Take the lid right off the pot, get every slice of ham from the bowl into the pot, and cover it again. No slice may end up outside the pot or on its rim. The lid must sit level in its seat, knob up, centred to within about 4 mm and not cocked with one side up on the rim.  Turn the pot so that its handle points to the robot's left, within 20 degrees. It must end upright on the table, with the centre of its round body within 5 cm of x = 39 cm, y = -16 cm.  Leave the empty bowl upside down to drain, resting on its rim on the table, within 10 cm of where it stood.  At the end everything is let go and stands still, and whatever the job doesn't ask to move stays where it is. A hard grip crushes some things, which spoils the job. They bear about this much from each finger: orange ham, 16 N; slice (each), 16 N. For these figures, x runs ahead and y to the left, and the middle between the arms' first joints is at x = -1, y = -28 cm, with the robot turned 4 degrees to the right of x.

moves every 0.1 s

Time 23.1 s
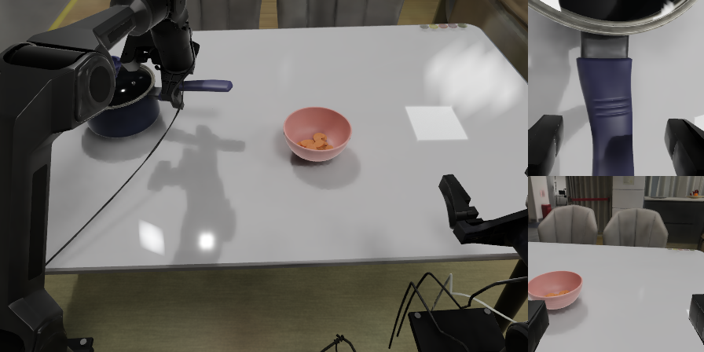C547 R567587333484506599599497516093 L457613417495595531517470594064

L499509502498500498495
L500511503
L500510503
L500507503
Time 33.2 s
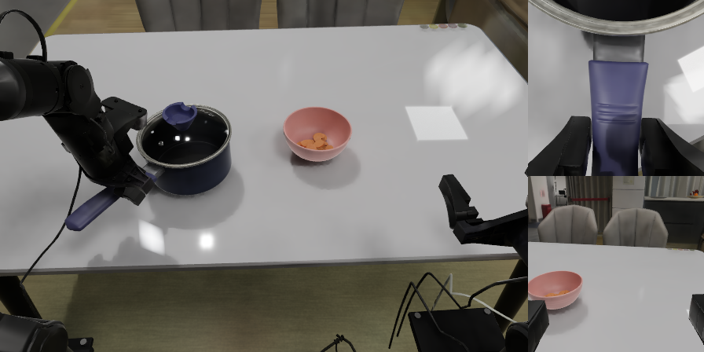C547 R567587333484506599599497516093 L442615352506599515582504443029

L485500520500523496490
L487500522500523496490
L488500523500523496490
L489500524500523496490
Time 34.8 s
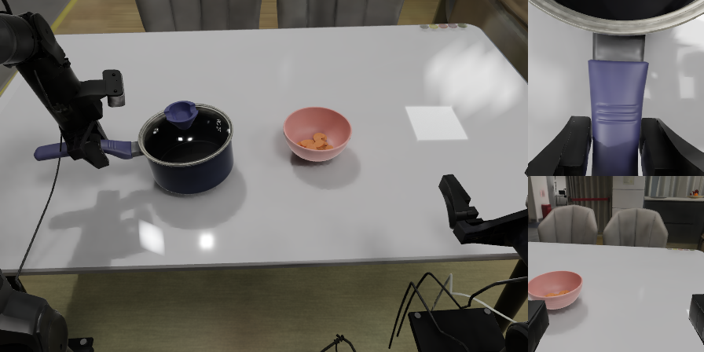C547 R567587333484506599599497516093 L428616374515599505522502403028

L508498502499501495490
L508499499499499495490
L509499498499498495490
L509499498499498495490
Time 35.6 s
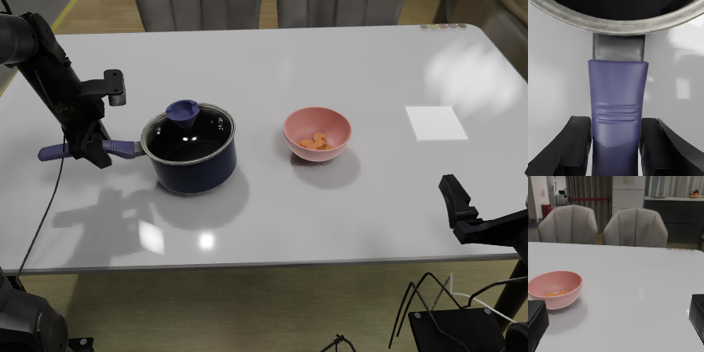C547 R567587333484506599599497516093 L429616374518598504522499403028

L502497500
L501497500
L501497501
L500498501
L500498501
L500498501
L500498501
L500498501
L500498501
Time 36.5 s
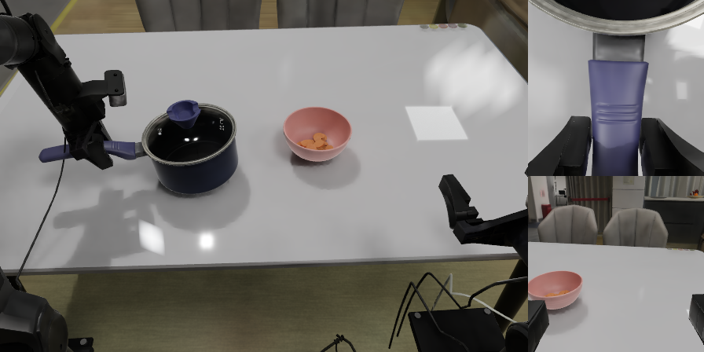C547 R567587333484506599599497516093 L429616374519598503522499403028

L499498502
L499498502
L499498502
L500499502
L500499502
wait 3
R500498502 L500499501500499500529
R499496504498500500500 L500499501500499500529
R498492511496500499495 L500496500501498499526
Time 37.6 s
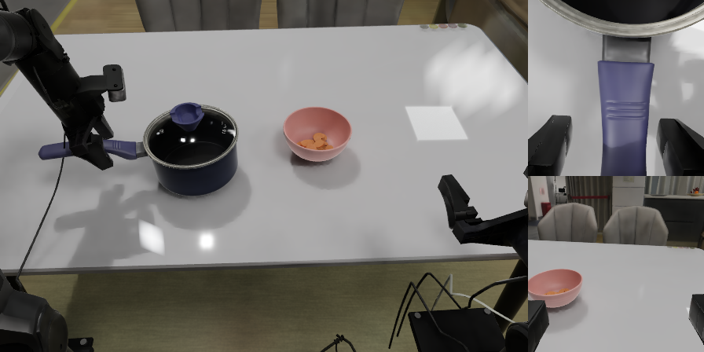C547 R567587334484508598599497516093 L430614375519598506523501403054

R497486517494500499495 L500496497501496498509
R495479525494500500491 L502486496504492495514
R493477531494499500493 L503479495506488493511
R489481537493498501490 L509476496506484491511
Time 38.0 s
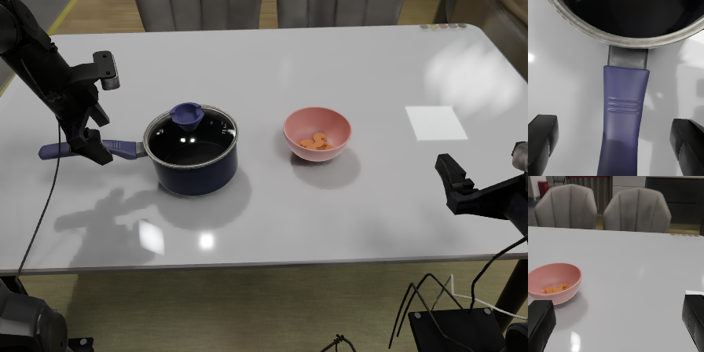C547 R566585341484520597599497517081 L431607375524596514530507405074

R486484541493498502493 L514475498507482490507
R489488530496498502500 L512486499504487492500
R487492529496498504493 L515490500503486492500
R484496532495498505495 L520491502502485492500
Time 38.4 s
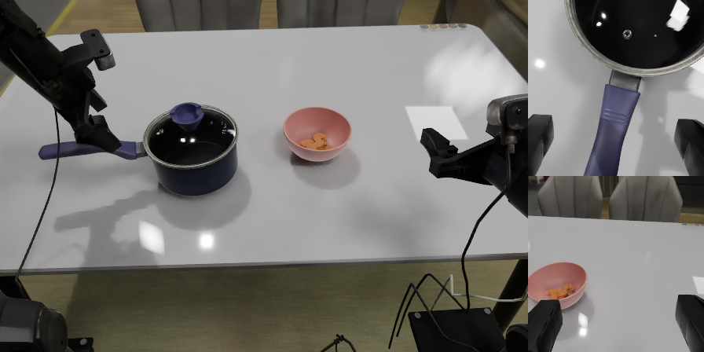C547 R562584351481529594598500520073 L435599374529592524545509411079

R484496531496498505500 L519493503502485493500
R483498532497498505493 L522491504502485493500
R481501534496498505495 L523491505502485493500
R481502533496498505500 L523491505502485493500
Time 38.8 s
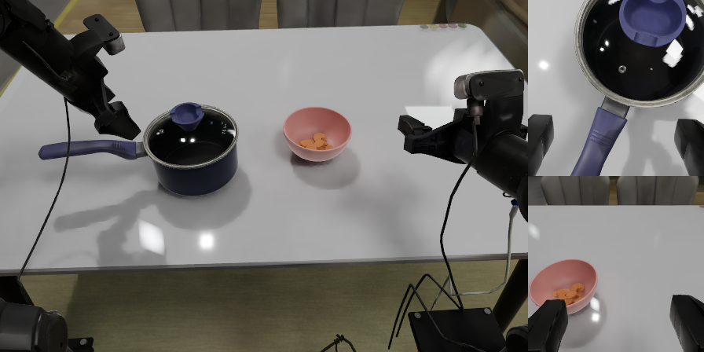C547 R556588362478538590597507521066 L443594374531590532558509419079

R479504533497498504493 L522493506503484493500
R478508532497498504495 L522494506503484493500
R477509533497498504495 L522495507503483493500
R485501523500499503500 L514499507502488495500
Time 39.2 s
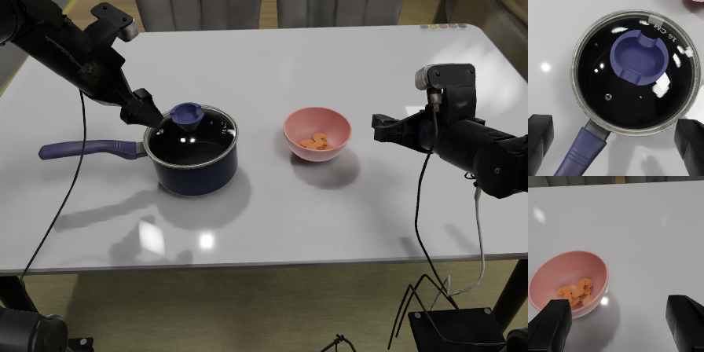C547 R549596371475546585597511523060 L450589374532586539570506429079

R485503521500499504495 L512502508501488496500
R483506523500499504494 L512504509501487497500
R480510526499499504500 L515504509501485497500
R483504521500498503500 L510504509501487498500
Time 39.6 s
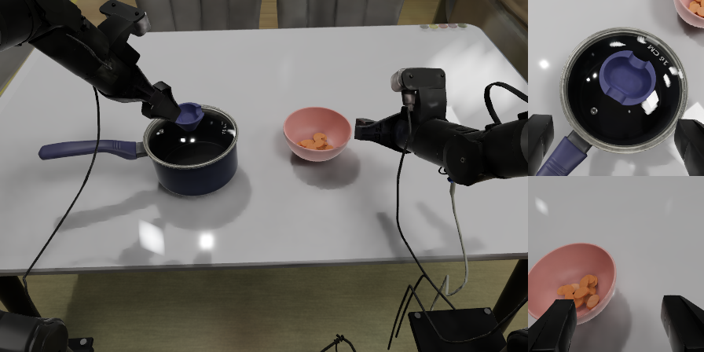C547 R545603377473550582596515522054 L455589375532585542578502437079

R486501517501499503500 L508505509501488499500
R487498515502499503500 L506506509501490499500
R487497514503499502500 L506506509502491499500
R489494512503499502500 L504506510502492500500
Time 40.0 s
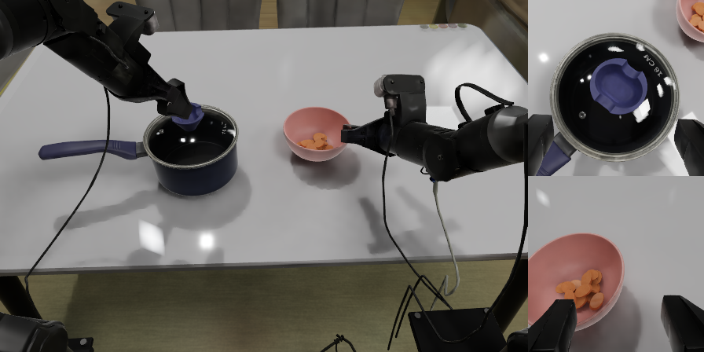C547 R541610381472554579596517523054 L459589374529585544584499446079

R491491511504499502500 L503505510502493501500
R493488510504499502500 L501505510503494501500
R495485508505500503500 L500505510503496501500
R494484507505500503495 L500504511503496501500
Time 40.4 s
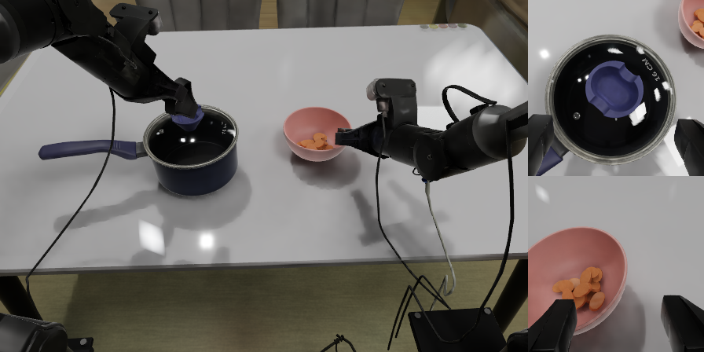C547 R539614383472556578596518522053 L461589374528585545587498450079

R494484507505499502495 L500504510503496501500
R493485508505499502500 L501505511503496502500
R494485509505500502500 L501505511504496502500
R495482507505499502500 L499504511504497502500
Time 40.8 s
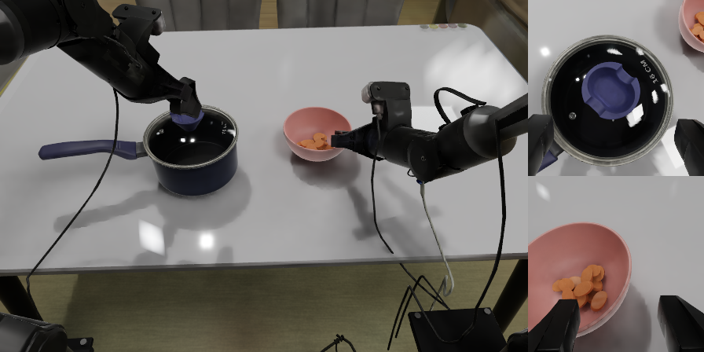C547 R538616384471557577596518523050 L462589374527585545588497453079

R496480506505500503500 L498504511504498502500
R497478505506500503500 L497504511503499502500
R498478504506500502500 L497504511503499502500
R498478504506500502500 L497504510504499502500
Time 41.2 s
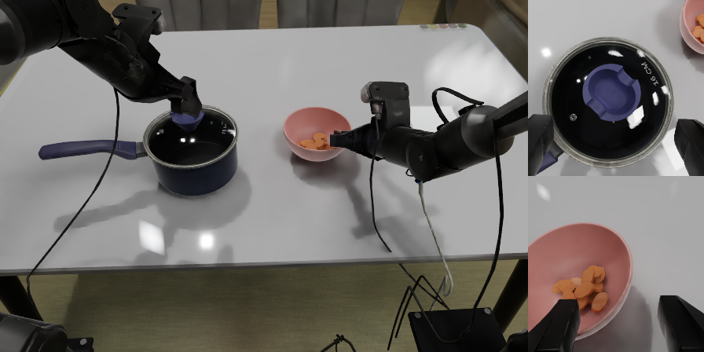C547 R538616385471557577596518522050 L462589375526585546589498454079

R498478504506500502500 L498504509503499502500
R498480504505499502500 L499505507
R499485503504500501500 L499504503
R500491502 L500502501
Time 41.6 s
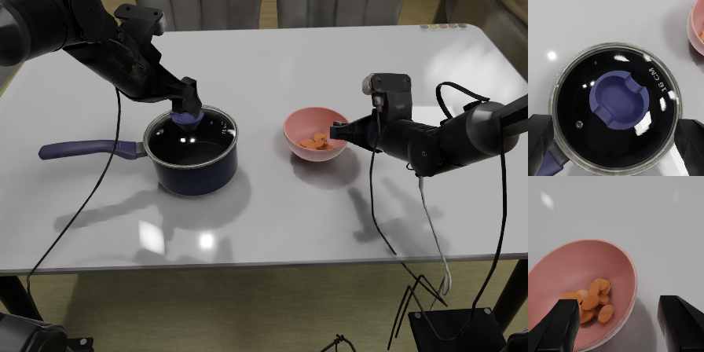C547 R537611386470553580595519523050 L461590377525584548589500454079

R500497500
hold
hold
hold
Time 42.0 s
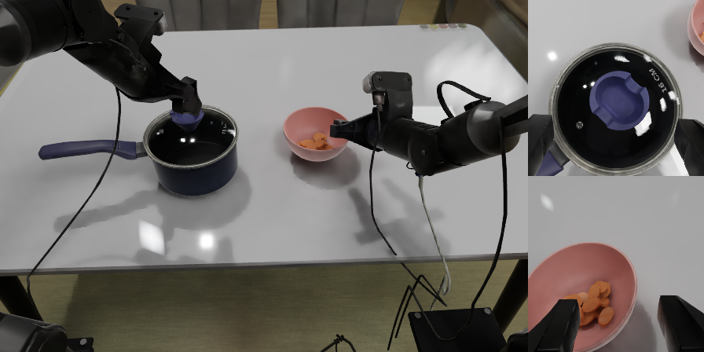C547 R537611386470552580595519523050 L461590377525584548589500454079

hold
R500504503499500500500 L501504502
R499507507498500499500 L503508504
R499515516494501499495 L506517509
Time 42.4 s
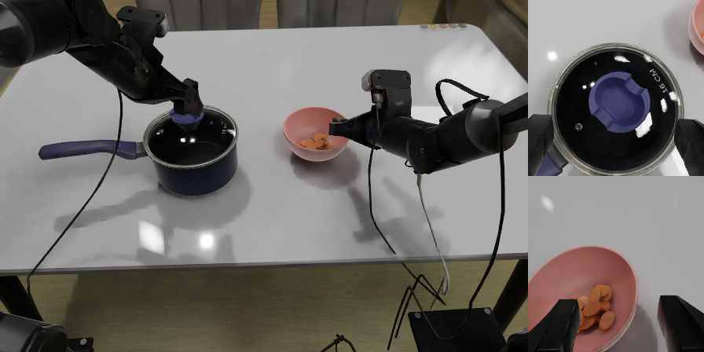C547 R537611387470552580595519523049 L462592378525584548589500454079

R499523520492502498495 L508522512
R501524516491502498493 L507519511
R503522513492502498490 L507516510
R504519512493503499492 L507513509501501499500
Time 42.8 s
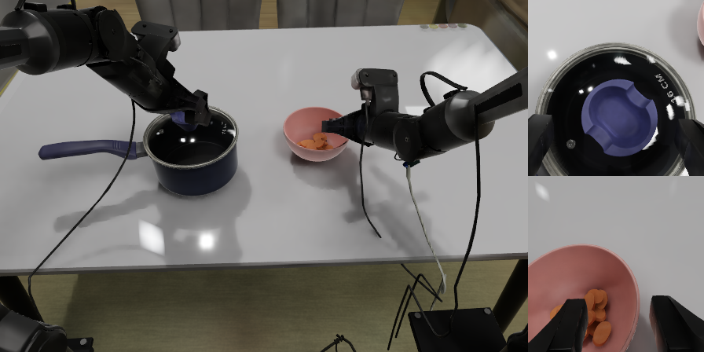C547 R535616392472557577596518522039 L463598381524585548589501454079

R504517512494503499500 L506511508
R504516510494503499500 L505509506
R504513507495502499500 L505506505
R504512506495502499500 L504504504
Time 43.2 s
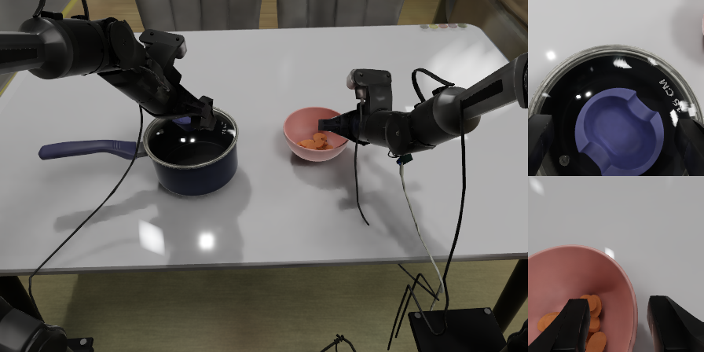C547 R535620396474561575596519519036 L465603383525584548589500454079

R504511506496502499500 L504504504
R504510506496501499500 L504503504
R505509504497501499500 L504502503
R505508503 L503500502
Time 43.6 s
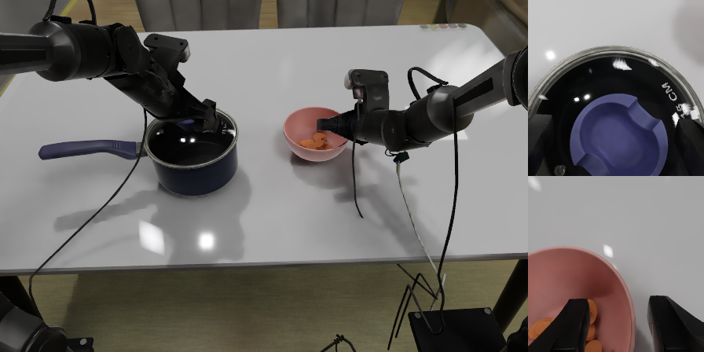C547 R535622398474562574597519518036 L466605384525585548589500454079

R504506502 L503499502
R504505501498501500495 L502498501501501499485
R504503500498501500495 L502497501501501499485
R504503500498501500490 L501496500501500499492
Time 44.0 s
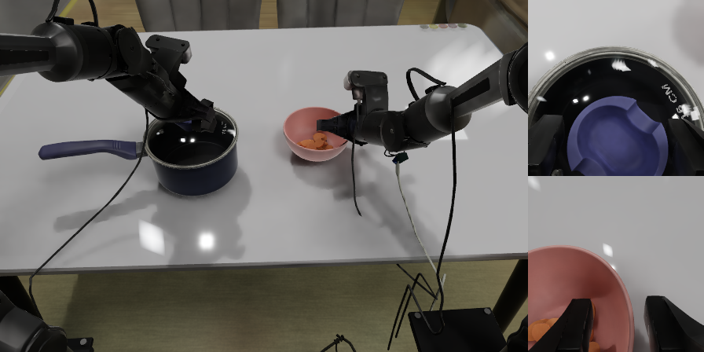C547 R535623399475562574597519517030 L466605384525584547588500453065

R503503500498500500490 L501496500
R504503499498500500490 L501496500
R503503499499500500493 L501497500
R502502499 L501497500
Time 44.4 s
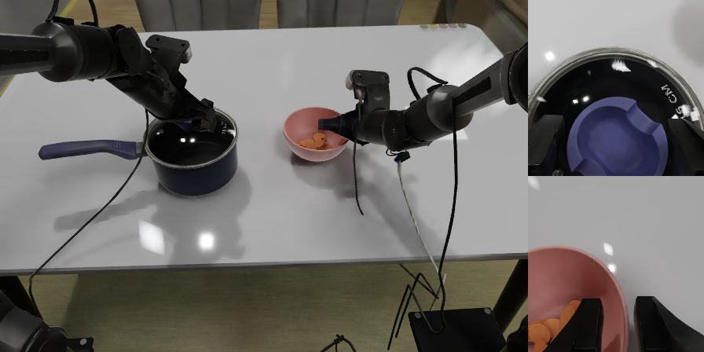C547 R536623399475563573597519517018 L466605385525584548588500453065

L501497500
L500497500
L500498500
L500498500
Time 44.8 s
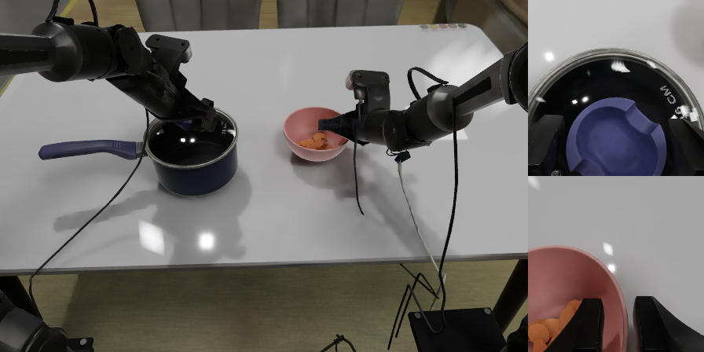C547 R536623399475563573597519517017 L466605385525584548588500453065

R500501499499501500495 L500498500500500500480
R500501499499501500495 L500499500500500500480
R500501499500500500493 L500499500500500500487
R500500499500500500494 L500499500500501500487
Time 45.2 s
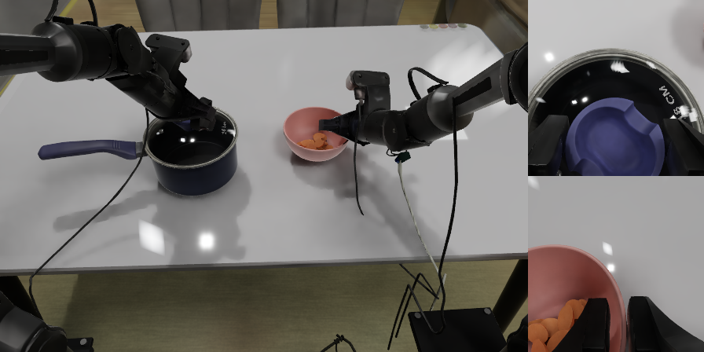C547 R536623399475563573597519517008 L466605384525584548588500453058

R499500499500500500495 L500499500500501500487
R499499500500500500495
R499499500500500500495
R499499500500500500495
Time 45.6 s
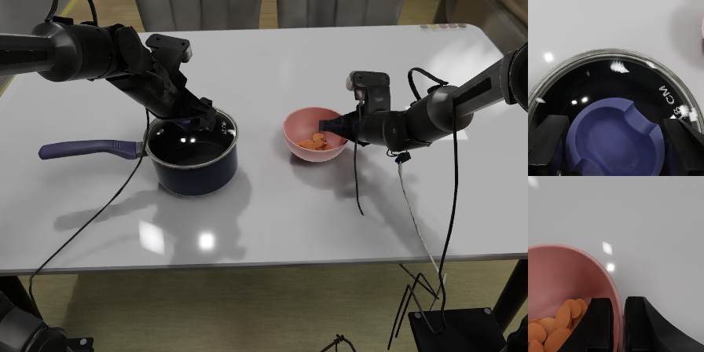C547 R536623399475563573597519517006 L467605384526584548588500453058

R499499500500500500505
hold
hold
hold
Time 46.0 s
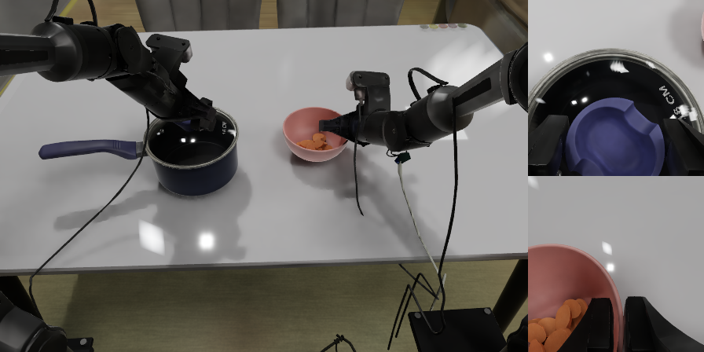C547 R536623399475563573597519516006 L467605384526584548588500453058

R498496500501499499500 L500497500
R498493500 L500494500
R495484501503497498500 L500487500
R493476502505495497500 L500479501
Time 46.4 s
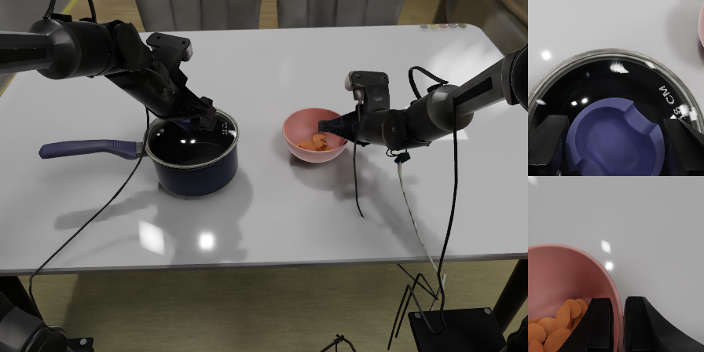C547 R536623398475564573597517518006 L467603384526585546588499452058

R488466504509493496500 L499471503
R484458507512492495500 L498466503
R478456509514490494500 L491467504502497501490
R474457509515489493500 L484470504501495501490
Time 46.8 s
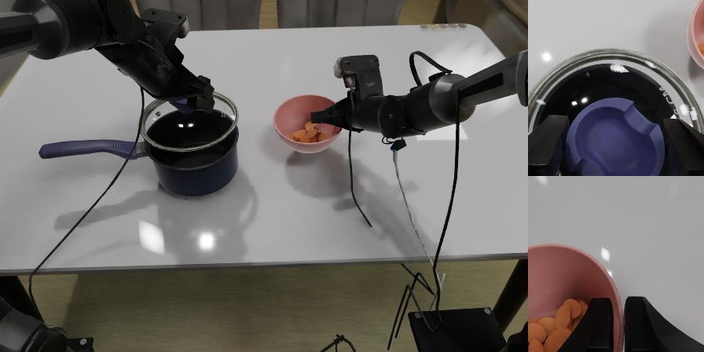C547 R530613399472559576595508530006 L467594384526585546588499452058

R474461509515489493500 L470478505501491501490
R474463508515489493500 L460485506501488501490
R479468508513492495500 L462490507502489501490
R480469508513493496500 L460493507502489501490
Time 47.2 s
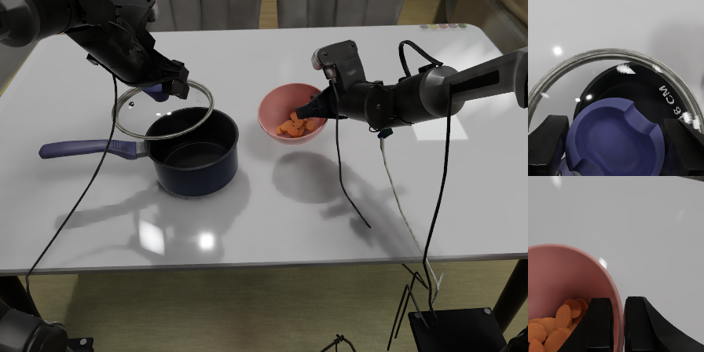C547 R523606400466553578590495543006 L456590385521585549593499462058

R481468509513493497500 L458495507502488501490
R480466509514493497500 L454497507501487501490
R485470509512495499500 L465498505501490501490
R484470508513494498500 L464499505501490501490
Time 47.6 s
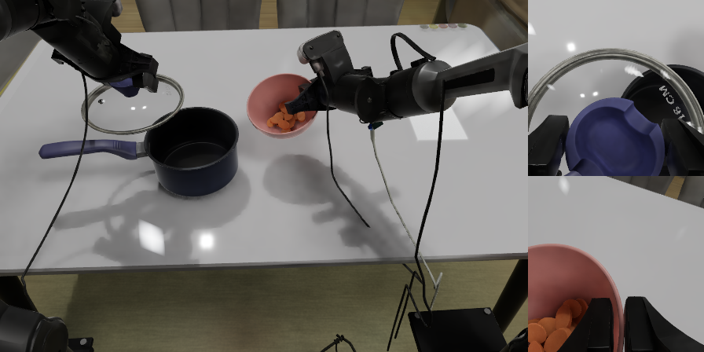C547 R517601402463549579586487549006 L443588387515584551597499474058

R483469508513493497500 L460499505501489501490
R480467508514492497500 L457499505501488501490
R484471508513493498500 L464499505501490501490
R486474507511494498500 L469499505501491501490
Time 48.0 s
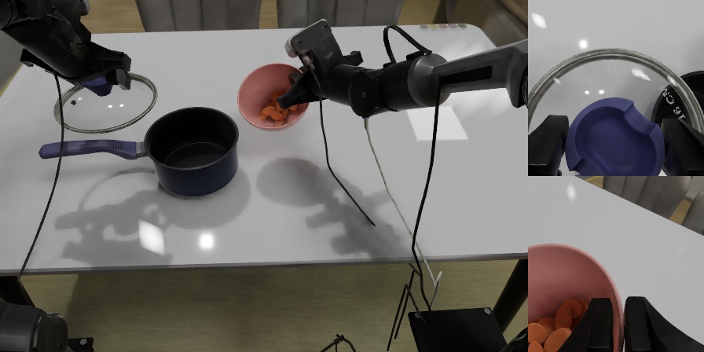C547 R512596403459544580581478554006 L432588388509584553599499485058

R487476507510495498500 L473499505501493501490
R487476507510496499500 L475499506500493501490
R489478506509497500500 L477500506500494501490
R491481505508497500500 L481501506500495501490
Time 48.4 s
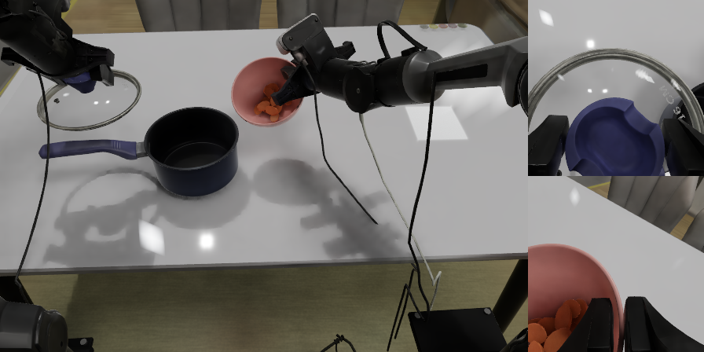C547 R509593404456541580578473557006 L425587389505584554600499492058

R493482505507498501500 L483502505500495501490
R494482505507498501500 L488502504500497501490
R494482504506498502500 L489502504500497501490
R494481504507498502500 L488502504500497501490
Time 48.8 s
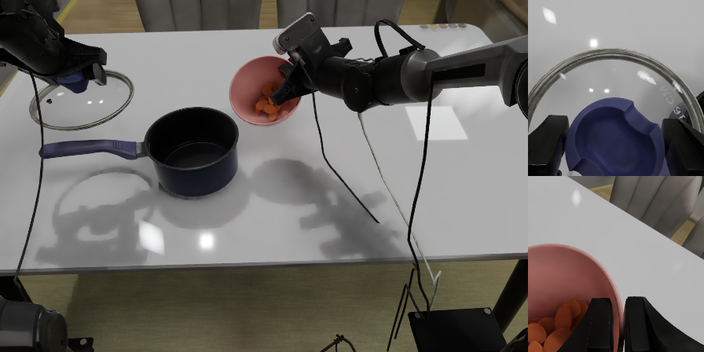C547 R508592404455540580576470558006 L423587389504584554600499494058

R494481504507498502500 L487502505500496501490
R494481505506499502500 L486502505500496501490
R495481505506499503500 L489502505500497501490
R496482504505500503500 L492502504
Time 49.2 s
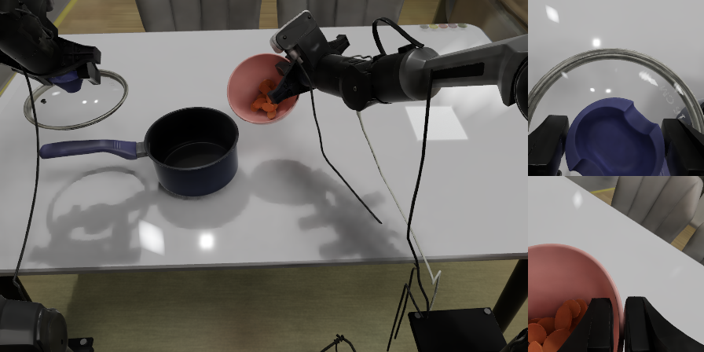C547 R507591404454539580575468558006 L420587389502584554600499497058

R497484504505500503500 L494501504
R497485504505500503500 L495501503
R498485504504500503500 L495502503
R498485504504500504500 L495502503
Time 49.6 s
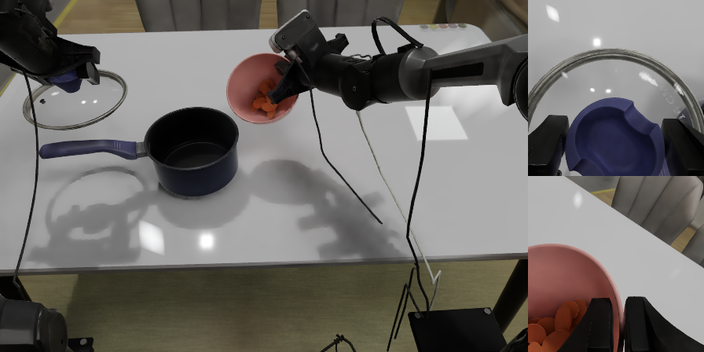C547 R507591404454539580574467559006 L419587389502585553600499497058

R498486503504501503500 L496501503
R499489503503500503500 L497500503
R500493501 L499499503
R500495501 L499499502
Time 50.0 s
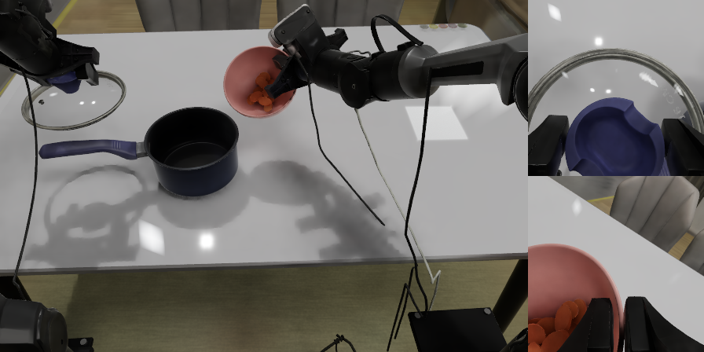C547 R506588405453536581575468558006 L419588390501585553600500498058

R501497501
R502498501
R502499500
R502499500
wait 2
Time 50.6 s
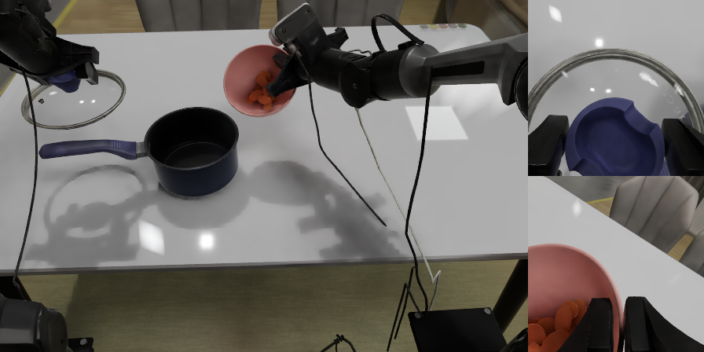C547 R506588405453535581575468558006 L418588390501584554600500498058

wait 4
R496499501502499498500
R491498502503498497500
R478492504507495495500
R465488505511493493500
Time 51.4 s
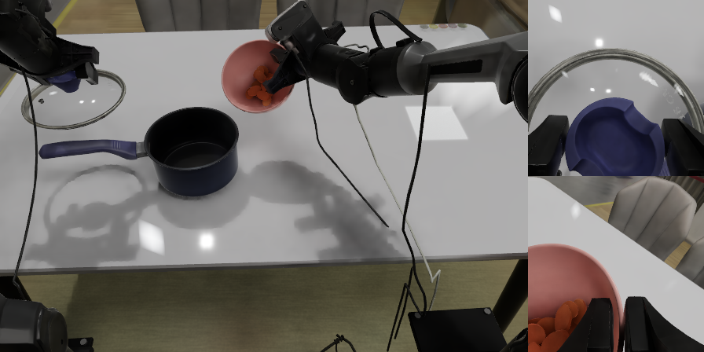C547 R503585407452532581572462558006 L418588390501584554600500498058

R457487506513491491500
R454487506513490490500
R460489504511491492500
R461489505511491492500
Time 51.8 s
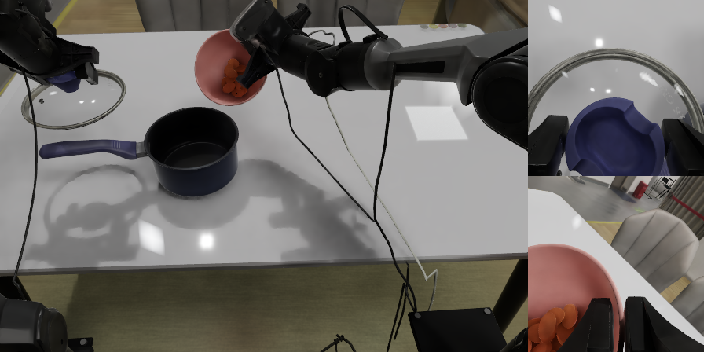C547 R490581409446525580563448558006 L418588390501584554600500498058

R459489504512491490500
R461490503512491490500
R459489501513490489500
R457487500515489488500
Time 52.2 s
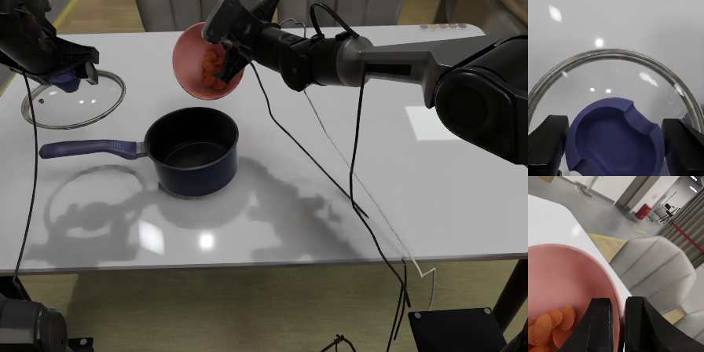C547 R478578412440519578551435556006 L418588390501584554600500498058

R467489498511492490500
R472490492513492489500
R475490487515491488500
R477491482518490486500
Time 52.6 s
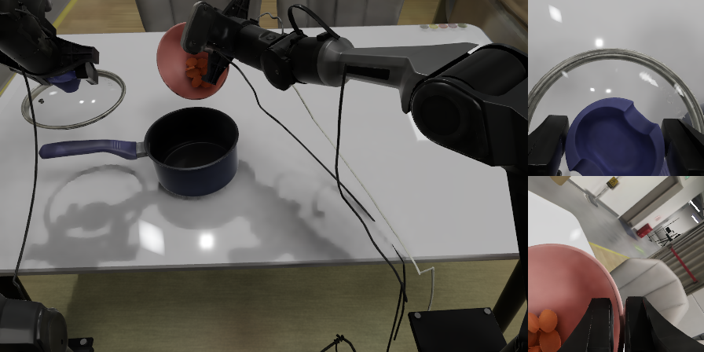C547 R471576412436517575539424551006 L418588390501584554600500498058

R478490477520490485500
R481490474521490486500
R483492472521490486500
R485493470521490487500
